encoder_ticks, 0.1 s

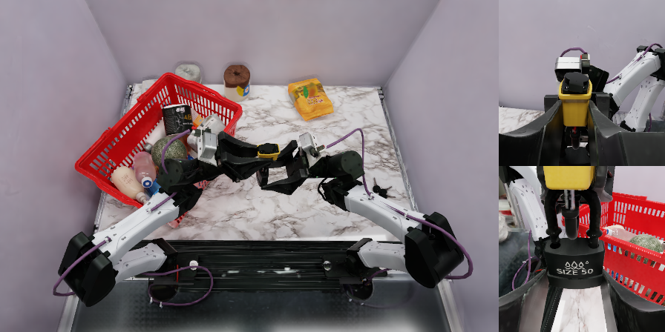R joints 33 72 38 60 -62 23, 178 1 311, -13 97 20, 99 13 -1, 57. L joints -40 62 41 57 37 -26, 180 8 411, 11 -88 46, -99 -11 3, 25. Camera -151 56 973, 47 -2 -88, 0 -100 2
2420,2863,2475,2732,1341,2313,57,1595,2748,2516,2691,2468,1756,25

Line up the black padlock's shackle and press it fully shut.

2419,2863,2476,2719,1337,2315,17,1595,2746,2518,2701,2463,1759,0
